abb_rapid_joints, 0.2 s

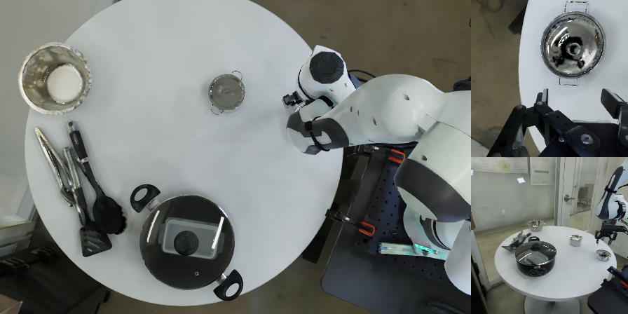R joints -15 28 -6 -143 15 170 9, 408 -181 81, -1 1 -100, 70 71 0, 74. Camera 486 94 1393, 3 -4 -100, -93 -38 -1
MoveAbsJ [-14.6,27.7,-6.4,-143.1,15.2,170.0,9.3], vmax, fine, tool0;
g_MoveTo 74.2;

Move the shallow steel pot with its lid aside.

MoveAbsJ [-16.1,33.2,-4.8,-141.0,17.9,173.9,10.2], vmax, fine, tool0;
g_MoveTo 74.0;
